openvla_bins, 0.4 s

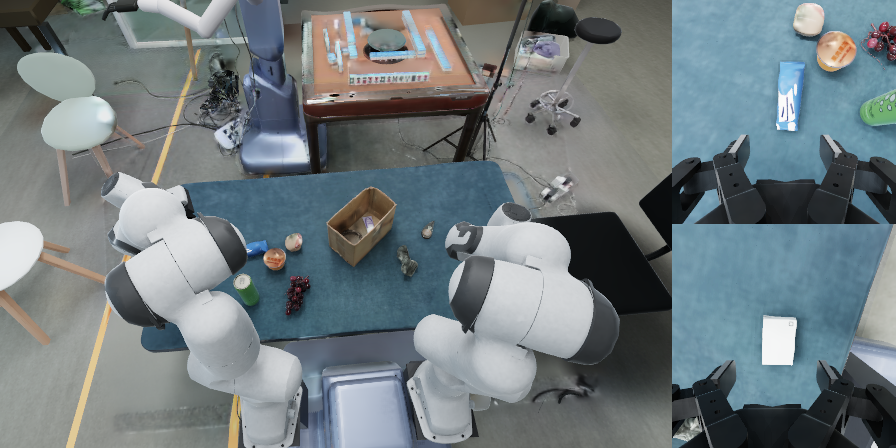R 453 154 1137, 3 56 82, 28 79 -55, 75. L -439 24 1153, 37 37 85, 42 75 -51, 65. Camera 1169, -2 -56 -83

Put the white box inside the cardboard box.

128 128 128 128 127 129 226 127 128 128 127 128 128 195
